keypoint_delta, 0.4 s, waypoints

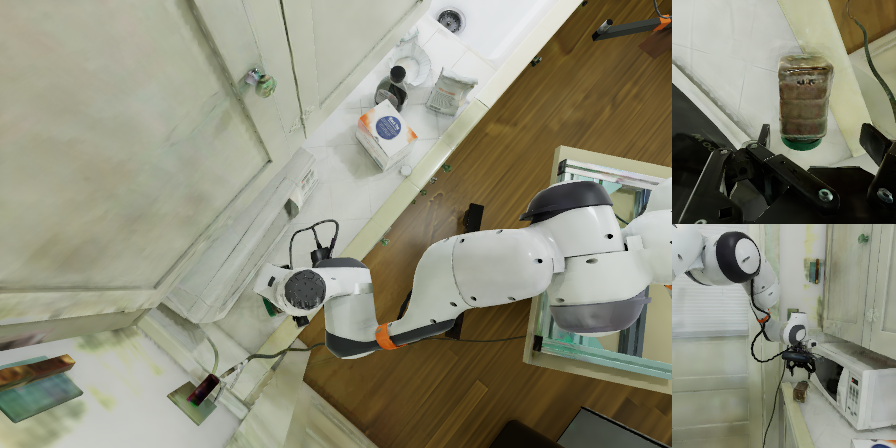R -106 1080 -22, -18 98 -5, 34 1 -94, 84. Camera 1201, 1 99 15, 100 -1 0

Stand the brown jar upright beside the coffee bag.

R477581497495500489496498499
